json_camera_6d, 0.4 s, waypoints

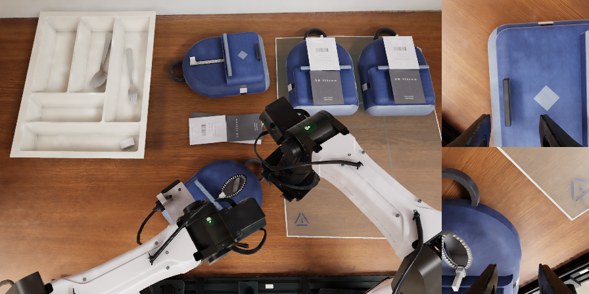R 124 87 780, -12 45 88, 70 67 -25, 31. L -63 160 759, -23 5 97, 78 -59 22, 36. Camera 896, -2 -32 -95
{"right": {"position": [0.124, 0.087, 0.780], "rotation": [0.707, -0.588, 0.393, 0.697, 0.671, -0.251], "gripper": 0.031}, "left": {"position": [-0.063, 0.160, 0.759], "rotation": [-0.585, -0.805, -0.101, 0.776, -0.592, 0.217], "gripper": 0.036}}

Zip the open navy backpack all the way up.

{"right": {"position": [0.019, 0.089, 0.785], "rotation": [0.725, -0.562, 0.397, 0.676, 0.690, -0.258], "gripper": 0.032}, "left": {"position": [-0.070, 0.173, 0.796], "rotation": [-0.624, -0.761, -0.175, 0.731, -0.648, 0.215], "gripper": 0.036}}
